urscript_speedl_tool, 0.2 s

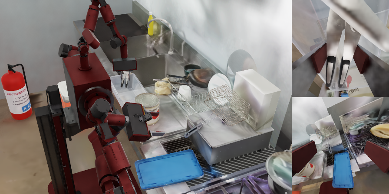R 52 854 1050, 87 37 33, 22 32 -92, 92. L -141 1147 1907, 2 100 -3, 99 -1 10, 45. Camera 1291, 0 56 83, 100 0 0

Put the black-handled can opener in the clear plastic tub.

speedl(in_tool([0.000, 0.000, 0.000, 0.00, 0.00, 0.00]), a=5) # right
rq_move(1) # right
speedl(in_tool([0.000, 0.000, 0.055, 0.00, 0.00, 0.00]), a=5) # left
rq_move(255) # left
